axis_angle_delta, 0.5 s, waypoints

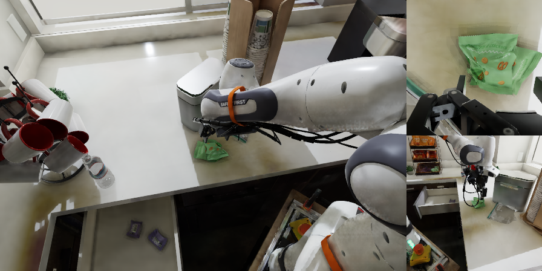R 440 -191 87, 10 14 -98, 62 77 18, 84. Camera 183 229 789, 36 -47 -81, -81 -59 -1

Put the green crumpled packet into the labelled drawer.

position: -0.1 0.1 -5.0; rotation: -0.85 -0.38 0.36 0.3; gripper: 8.4
